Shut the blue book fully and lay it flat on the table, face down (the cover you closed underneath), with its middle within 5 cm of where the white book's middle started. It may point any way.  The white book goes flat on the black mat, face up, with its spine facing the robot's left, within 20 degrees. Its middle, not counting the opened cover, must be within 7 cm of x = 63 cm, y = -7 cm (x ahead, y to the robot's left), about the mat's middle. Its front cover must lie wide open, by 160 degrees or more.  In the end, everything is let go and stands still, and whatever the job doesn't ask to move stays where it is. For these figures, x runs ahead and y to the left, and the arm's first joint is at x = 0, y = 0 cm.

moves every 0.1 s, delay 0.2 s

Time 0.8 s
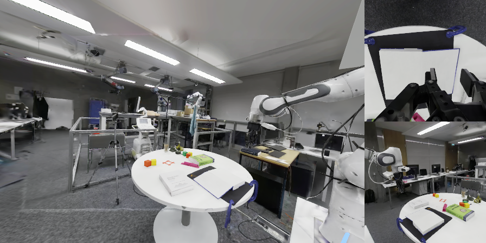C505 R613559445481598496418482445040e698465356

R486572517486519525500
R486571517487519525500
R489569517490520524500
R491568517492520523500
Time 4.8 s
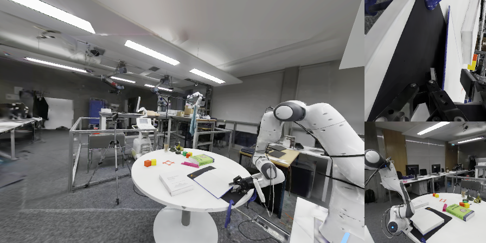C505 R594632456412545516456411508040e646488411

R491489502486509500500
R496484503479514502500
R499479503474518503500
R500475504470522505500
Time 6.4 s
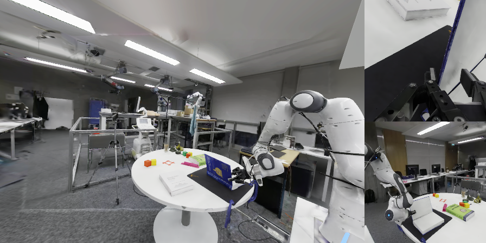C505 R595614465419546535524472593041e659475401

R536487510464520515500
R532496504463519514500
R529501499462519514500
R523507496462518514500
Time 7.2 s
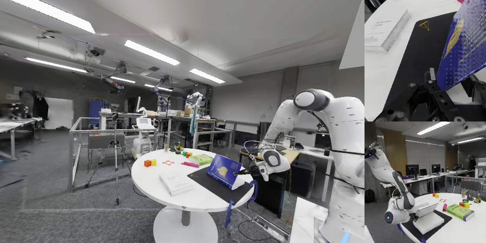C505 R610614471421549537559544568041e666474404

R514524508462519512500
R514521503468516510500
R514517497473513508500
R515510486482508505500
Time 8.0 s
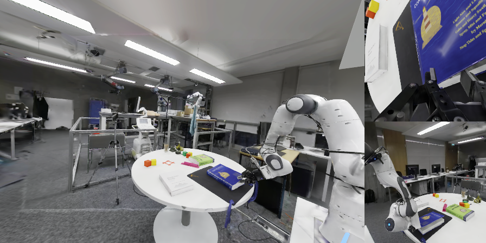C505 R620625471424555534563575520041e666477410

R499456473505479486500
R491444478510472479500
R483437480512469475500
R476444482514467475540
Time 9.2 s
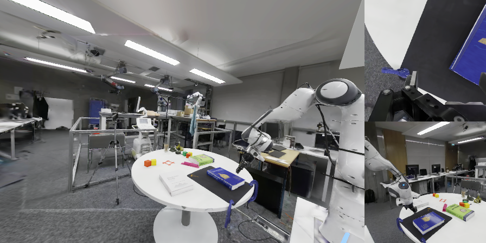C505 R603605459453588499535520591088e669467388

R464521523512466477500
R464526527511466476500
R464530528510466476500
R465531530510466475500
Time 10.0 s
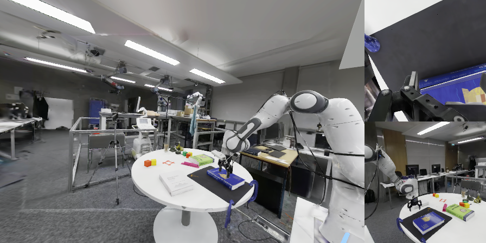C505 R584619468499600501462499593088e647480400

R482510523507484486500
R490503519505490491500
R496497515504494494500
R499494512503497496500
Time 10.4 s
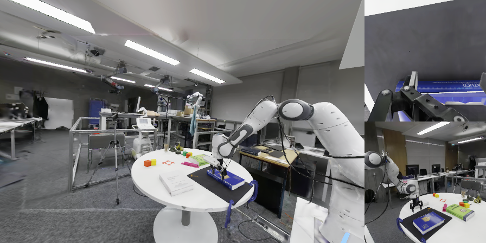C505 R577625472512599506446501584088e638488402

R501492510503498497500
R501492508503498498500
R501492507503498498500
R500494504502498498500
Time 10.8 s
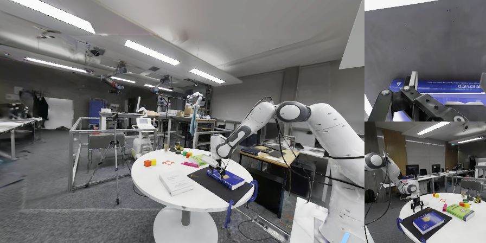C505 R577625474513599507445501583088e636490403

R500495502
R500497500
hold
hold
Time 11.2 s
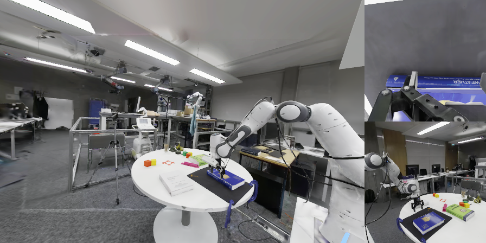C505 R577623475514599509443501582088e636490402

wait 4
R501503499
R501507500
R502517501
R503528502
R503540503
R502549506
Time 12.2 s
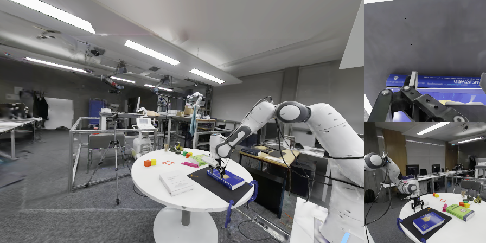C505 R578625475516598509443502582088e635491403

R504548509
R505543512501502502500
R508529516501502503500
R510516519501502503500
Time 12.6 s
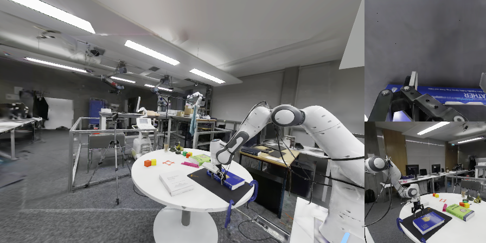C505 R581637475517598509443503582088e632495405

R512507520501501503500
R514503520501500503500
R516502518500497503500
R519502516500495503500
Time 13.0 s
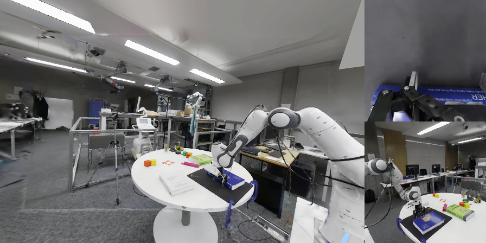C505 R586641480517598509444502583088e632498408

R524503515500493503500
R530502517500493503500
R536501519500492503500
R540500521500491502500
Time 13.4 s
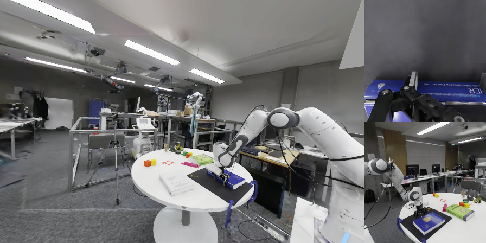C505 R589641483516598510440502580088e633498410

R542500521500491502500
R542499521501491502500
R541498521501491502500
R541498521501491501500
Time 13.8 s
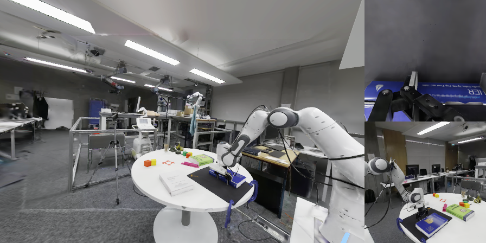C505 R597641488514598511434502575088e637497413

R540498522500491501500
R540498524500491502500
R539498525501491502500
R538499526501492502500
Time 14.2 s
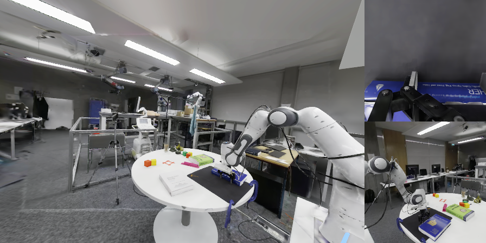C505 R606641494514598511427502568088e641496416

R535498527501493502500
R533498527501495502500
R531498529501496502500
R530498532501497502500
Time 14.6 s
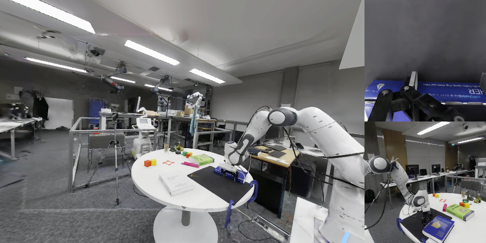C505 R616641500513598512422503563088e645496419

R529499535501499502500
R528500537
R527502539
R525503539
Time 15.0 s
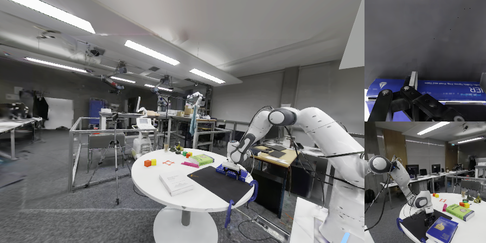C505 R623640507512598512421502561088e649496423

R524504539
R524505539
R525506540
R525506540
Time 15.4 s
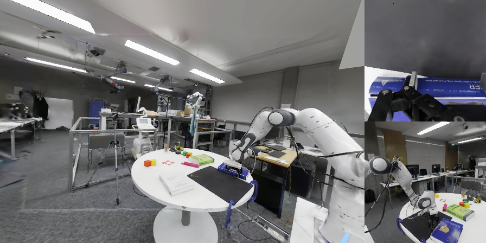C505 R630639515512598513420502560088e653498426

R525505541
R525506541
R525506541
R524507541501501503500
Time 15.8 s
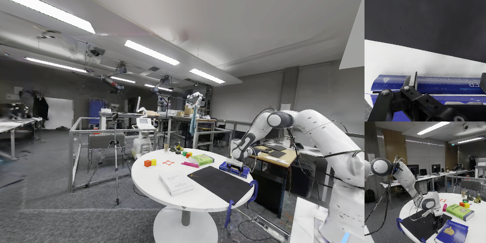C505 R637638524513598513420503560088e656500430

R524507541501501503500
R524507540501501503500
R525507541500501503500
R525508541500501503500
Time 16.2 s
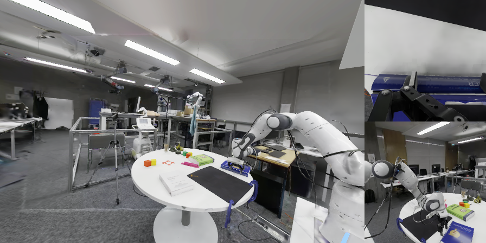C505 R643638532513598513420502560088e659504433

R524508541500502503500
R524508540501502503500
R517508532501502503500
R515508529501501503500
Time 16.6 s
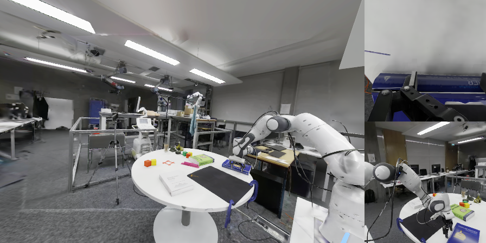C505 R649638540513598512420503560088e662507437

R513507527501501503500
R513507526501501503500
R511507524501501503500
R511507523502501503500
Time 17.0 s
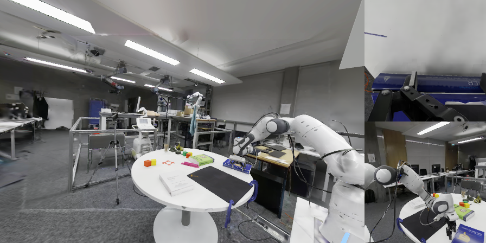C505 R653638545513598512420503560088e664511439

R511507521502501503500
R511507521501501503500
R511507521501501503500
R510507519501501503500
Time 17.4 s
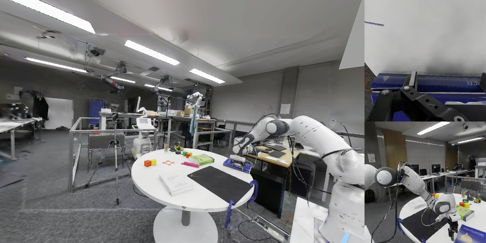C505 R654638548513598512420503560088e665513440

R510507519502501503500
R509507518502501503500
R508507516502501503500
R508507515502501503500
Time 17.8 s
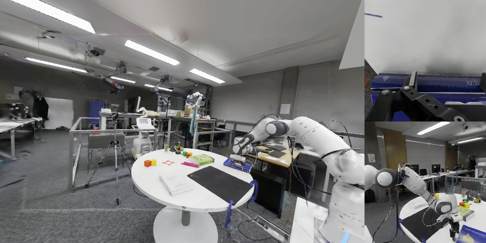C505 R656638549513598512420503560088e665514441

R507507514502501503500
R507507513501501503500
R506507512501501503500
R506507512501501503500
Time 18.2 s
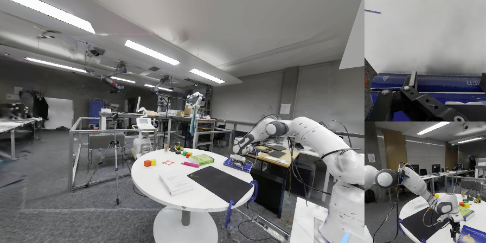C505 R656638550513598512420503560088e666515441

R506507512502501503500
R505507511502501502500
R504506509
R504506508
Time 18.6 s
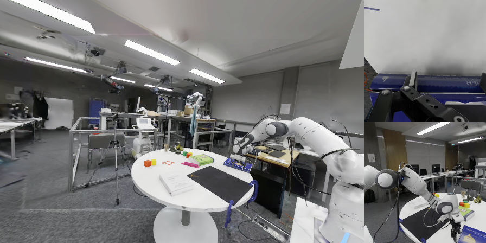C505 R656638551512599512420503560088e666515442

R504505508
R503505507
R503505507
R503504506
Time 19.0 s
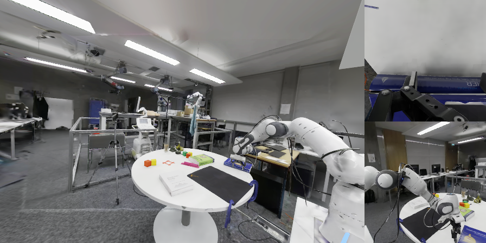C505 R657638552512599512420502560088e666516442

R503504506
R503504506
R502504505
R502503504
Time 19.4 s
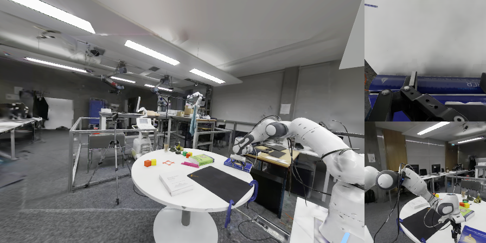C505 R657639552512599512420502561088e667516442

R501502504
R501501503
R501501503
R501501502
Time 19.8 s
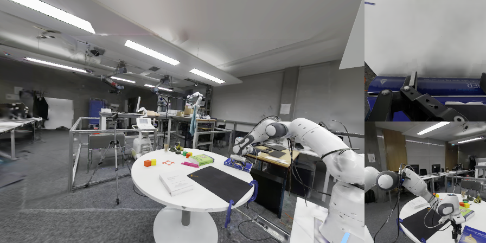C505 R657639553511599513421501561088e667517443

hold
hold
hold
hold
hold
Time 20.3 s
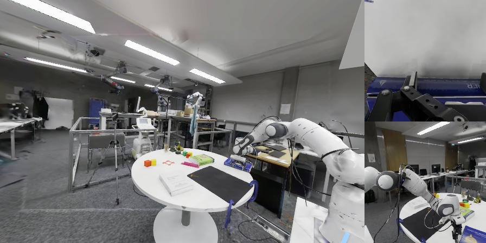C505 R658639553511598513421500561088e667517443

R497498498
R495496496
R488489489
R481483483
R472466474
R464450464
R456441453497499501500
R453437445496497502500
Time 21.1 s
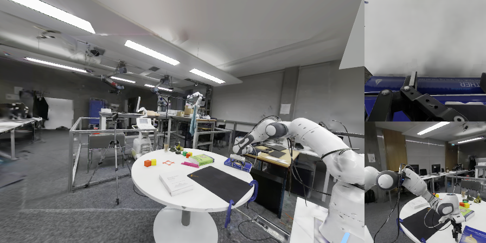C505 R653635553510598516420498560088e666514441

R446448437494491507460
R439459432493485511460
R429473429492476516460
R423483430492470519469
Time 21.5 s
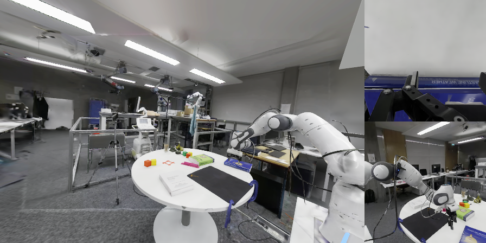C505 R638621546503599517416493554076e664503435

R420488432493467522479
R420491434494466523488
R419491436494465523500
R418491437495464523500
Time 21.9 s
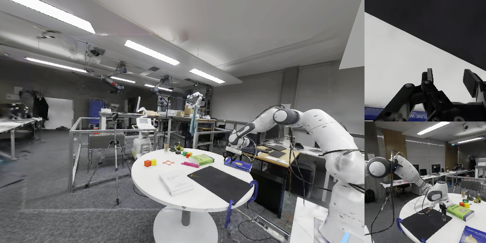C505 R614618532477597508407475528045e668497432

R415493438495463523500
R413495437494463523500
R412497439494463523500
R410496443493463524500
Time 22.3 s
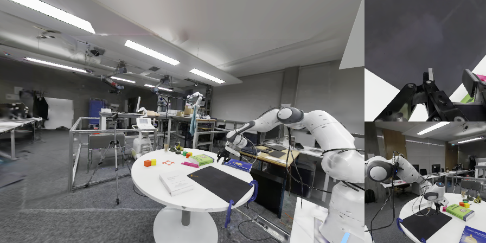C505 R590615519454589494411454497045e672500435

R412498445494467523500
R413500447494472522500
R418504447494481519500
R421507446494487517500
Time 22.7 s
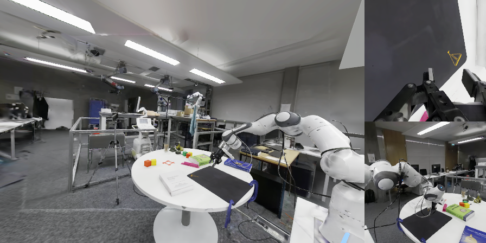C505 R567615506440576474429435473045e672510440

R426511445495497513500
R429514446496504510500
R436515447496509507500
R444515445496510505500
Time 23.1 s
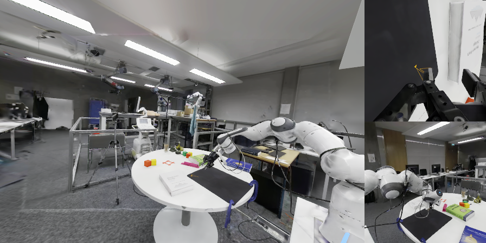C505 R547619497429564470442423474045e668520444

R458511451497507503500
R469506456498503502500
R481500465
R488496470
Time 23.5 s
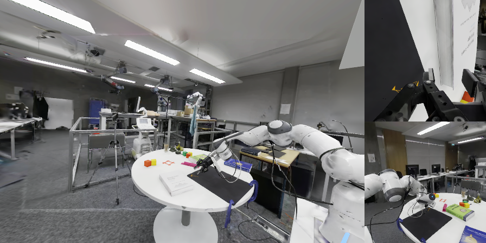C505 R534624490422559479443419483045e664525444

R491495472499496499500
R491494471499496499500
R491494471499495499500
R493495474499496499500
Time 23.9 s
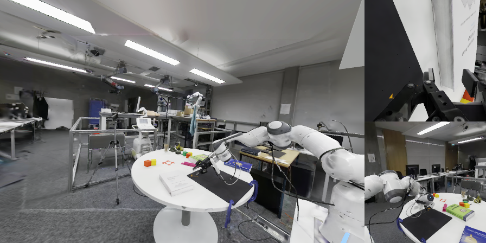C505 R532625489421559480444419485045e663526444

R497496482500497499500
R500497490
R503497497
R503498501
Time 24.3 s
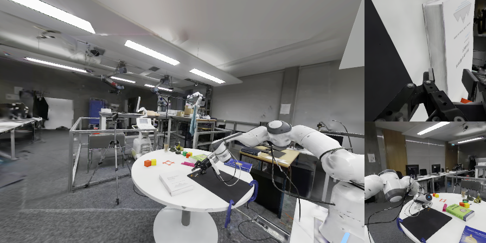C505 R530624482422558476444418484045e662525444

R503500502
R503502502
R502503502
R501503501
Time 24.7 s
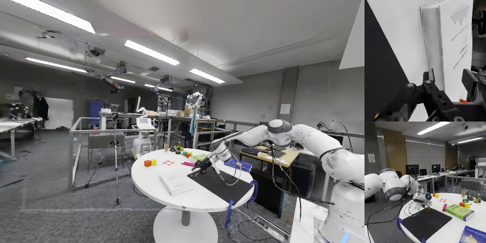C505 R530623482422559477444419483045e662524443

hold
hold
hold
hold
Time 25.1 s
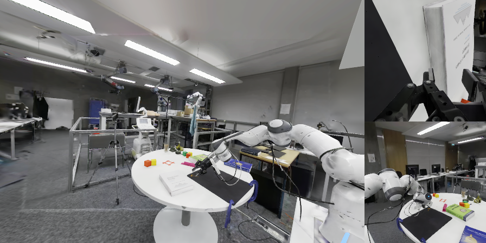C505 R531623482423559477444419483045e662524443

R496502499
R494504499
R486509498499500502500
R479514499498500504500
R471519499498501505500
R464522501498501507500
R464520501498501506500
R465516501499502506500
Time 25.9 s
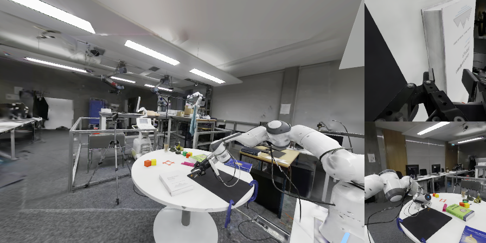C505 R526626479422558475445418483045e659527443

R469510501499502505500
R472506501499502504500
R475502501500502504500
R478500501499502503500
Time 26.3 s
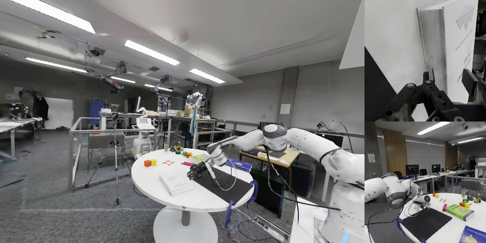C505 R519630477421556474447417483045e654533443

R481496502499503503500
R484492503499503503500
R487490504499503502500
R487486503498503502500
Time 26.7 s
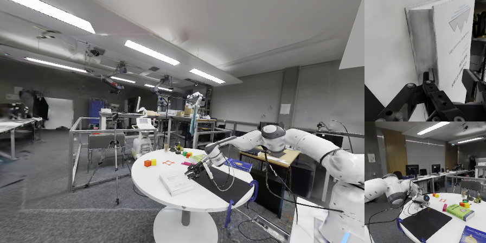C505 R515629475421555474448417482045e652534442

R484480501498503502500
R481475499498503502500
R479471496498503502500
R477469494498502502500
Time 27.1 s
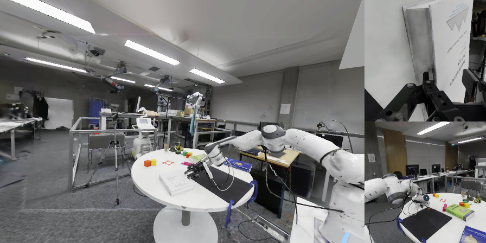C505 R514627476420555475448416482045e651533441

R477469494500502501500
R479472496501502501500
R479472499506501502500
R478472503510500502500
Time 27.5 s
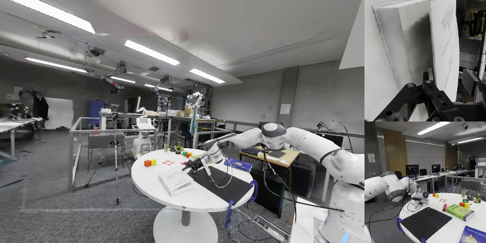C505 R509619473419554475450416481045e649530440

R480474503511500500460
R482477503512499498460
R485482502511499495460
R488487502510500492467
